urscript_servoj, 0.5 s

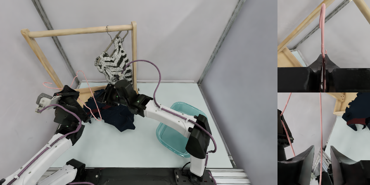R joints 55 109 101 -11 -4 57, 294 193 318, 49 82 -30, 32 -49 -81, 33. L joints -19 54 38 44 -61 -26, 308 352 393, 68 70 23, 32 -56 76, 3. Camera -111 -7 825, 67 0 -74, 1 -100 0
servoj([0.9549, 1.8938, 1.7614, -0.1849, -0.0617, 1.0015]) # right
rq_move(156) # right
servoj([-0.3313, 0.9432, 0.6708, 0.7651, -1.0731, -0.4485]) # left
rq_move(245) # left

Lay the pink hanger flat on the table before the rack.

servoj([0.9579, 1.9951, 1.8730, -0.1979, -0.0665, 1.0068]) # right
rq_move(153) # right
servoj([-0.3313, 0.9397, 0.6699, 0.7652, -1.0732, -0.4423]) # left
rq_move(255) # left
